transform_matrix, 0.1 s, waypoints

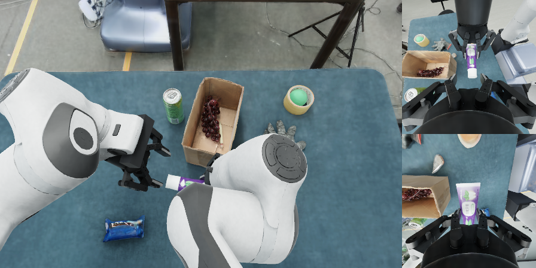R 393 -8 212, 6 32 -95, -99 15 -1, 38. L 420 91 268, -8 -52 -85, -99 15 0, 62. Camera 255 -7 871, 39 2 -92, 6 -100 0
right matrix: -0.139 -0.989 0.056 0.393 -0.935 0.150 0.320 -0.008 -0.325 -0.008 -0.946 0.212; gripper: 0.038
left matrix: -0.129 -0.988 -0.080 0.420 -0.840 0.152 -0.521 0.091 0.527 0.000 -0.850 0.268; gripper: 0.062

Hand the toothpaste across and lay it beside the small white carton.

right matrix: -0.154 -0.987 0.053 0.403 -0.936 0.163 0.313 -0.003 -0.318 -0.002 -0.948 0.216; gripper: 0.000
left matrix: -0.135 -0.987 -0.083 0.422 -0.836 0.158 -0.525 0.091 0.532 -0.001 -0.847 0.267
